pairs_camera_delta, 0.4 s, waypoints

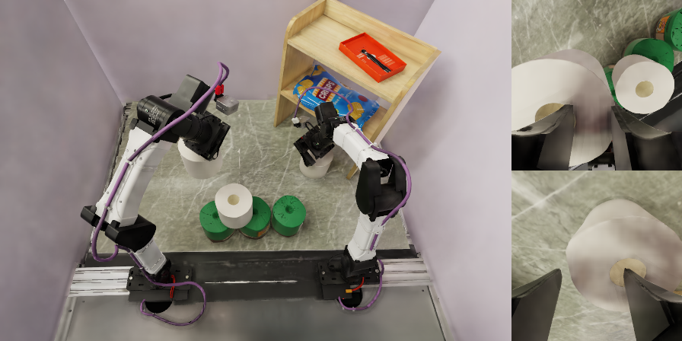R 212 -48 1043, -26 22 94, 74 -58 34, 66. L -122 -54 753, 30 7 95, 80 53 -29, 35. Camera 976, 2 -51 -86

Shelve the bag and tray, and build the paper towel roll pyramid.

R: position x=+0 y=+6 z=+25 rotation rx=-2.8 ry=+0.8 rz=+0.0 grip=+1 | L: position x=+0 y=+0 z=+0 grip=-14
